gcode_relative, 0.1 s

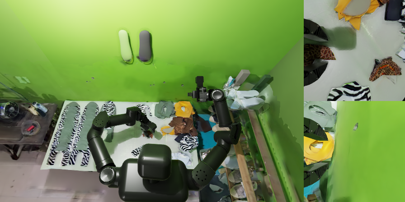R 624 -297 279, 56 5 -83, 9 -100 0, 52. L 382 27 11, -28 -32 -90, -75 66 0, 50. Camera -91 15 1328, 52 1 -85, 3 -100 1

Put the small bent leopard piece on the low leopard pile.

T1 G91 G1 X0.0 Y0.0 Z0.0 A0.0 B0.0 C0.0 S53.1
T2 G91 G1 X-0.2 Y0.2 Z0.4 A0.0 B0.0 C0.0 S36.9
